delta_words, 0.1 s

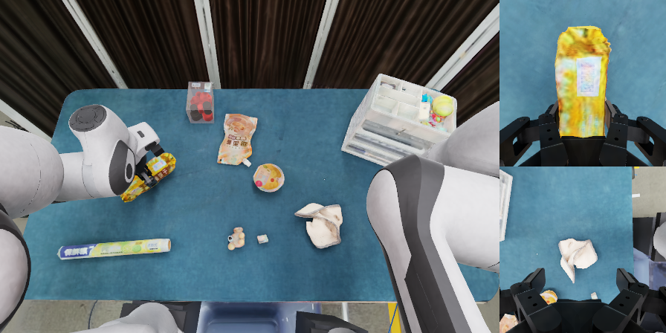R 277 556 131, -1 100 -2, -13 -3 -99, 85. L -305 795 286, 0 100 1, 65 0 -76, 49. Camera 861, 0 93 37, 100 0 0

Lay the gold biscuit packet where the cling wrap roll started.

R open 1 L down 27 away 4 tipnear 1 close 1
